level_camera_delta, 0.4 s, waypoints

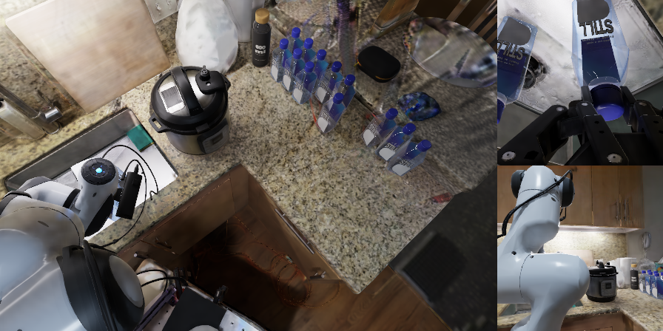R -490 878 238, -45 89 4, -11 -1 -99, 31. Camera 1068, 0 92 39, 100 0 0

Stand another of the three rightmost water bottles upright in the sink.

R479510524502502505469
